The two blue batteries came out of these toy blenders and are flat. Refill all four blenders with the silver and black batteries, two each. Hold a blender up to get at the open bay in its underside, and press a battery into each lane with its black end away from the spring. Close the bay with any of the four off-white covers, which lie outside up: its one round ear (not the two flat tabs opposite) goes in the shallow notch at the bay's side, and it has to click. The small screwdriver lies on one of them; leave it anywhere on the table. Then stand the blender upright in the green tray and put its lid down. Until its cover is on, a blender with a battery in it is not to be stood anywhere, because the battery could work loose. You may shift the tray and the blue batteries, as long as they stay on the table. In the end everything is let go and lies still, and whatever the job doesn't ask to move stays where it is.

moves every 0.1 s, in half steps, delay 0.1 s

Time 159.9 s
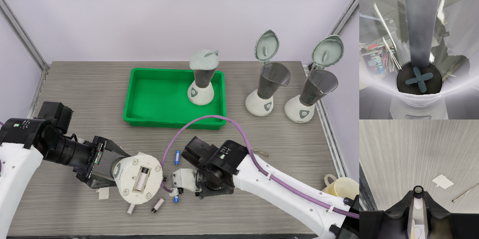C560 R534679304495600507483492598014 L472646303574567498532468589061

R478390496517448519490
R473392490519448519490
R467396488521448521490
R461400485523448522490
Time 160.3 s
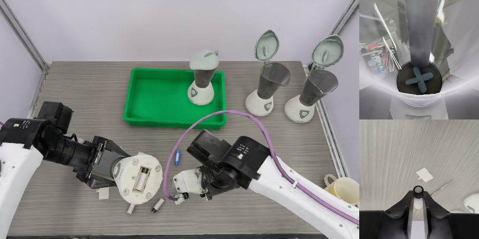C560 R531666304486598513463483591014 L472646303574567498532468589061

R459404483525450522490
R453408479526450524490
R450410476528450526490
R446414476528452528490
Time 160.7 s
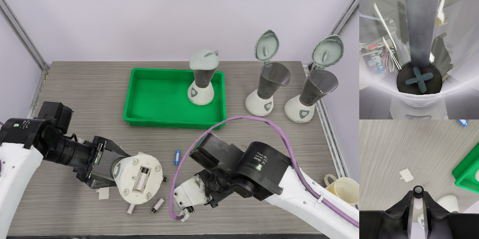C560 R526655301475595518446471579014 L472646303574567498532468589061

R440416476530454530490
R431420477532454532490
R427422477532454536490
R424424475531454538490
